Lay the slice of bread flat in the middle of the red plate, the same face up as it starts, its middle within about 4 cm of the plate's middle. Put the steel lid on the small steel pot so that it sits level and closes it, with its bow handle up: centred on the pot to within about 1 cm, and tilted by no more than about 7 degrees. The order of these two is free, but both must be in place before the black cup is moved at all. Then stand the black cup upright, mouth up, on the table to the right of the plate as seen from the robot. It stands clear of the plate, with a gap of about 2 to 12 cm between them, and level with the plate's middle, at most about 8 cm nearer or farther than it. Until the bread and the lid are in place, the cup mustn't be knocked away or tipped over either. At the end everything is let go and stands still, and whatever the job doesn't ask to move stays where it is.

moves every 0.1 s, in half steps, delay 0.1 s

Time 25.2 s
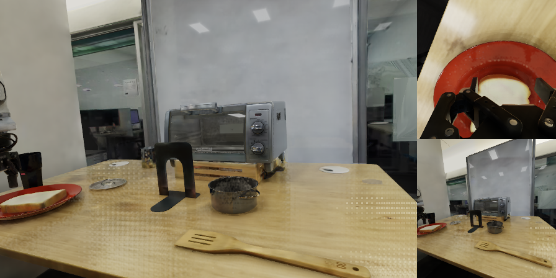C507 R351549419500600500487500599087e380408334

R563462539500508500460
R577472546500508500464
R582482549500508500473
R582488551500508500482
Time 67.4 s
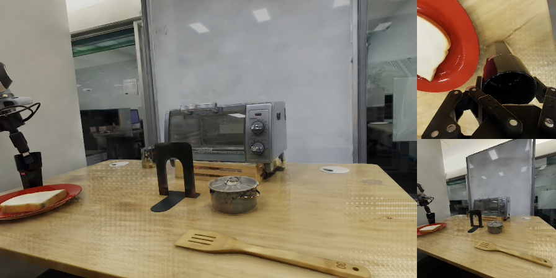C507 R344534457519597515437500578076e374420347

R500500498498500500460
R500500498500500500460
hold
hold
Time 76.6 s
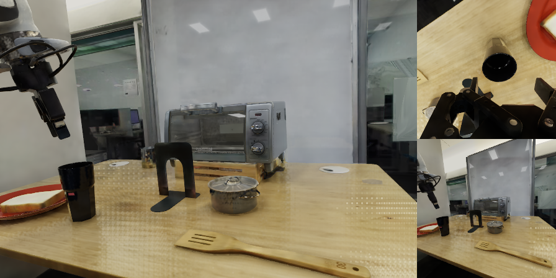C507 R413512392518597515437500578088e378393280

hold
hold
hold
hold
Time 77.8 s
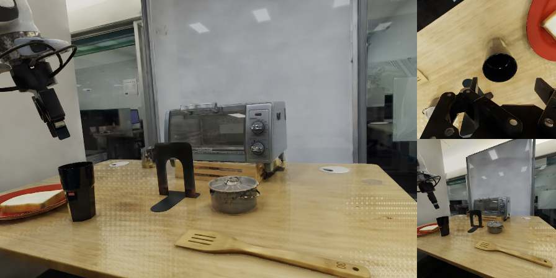C507 R413512392518597515437500578088e378393280

done
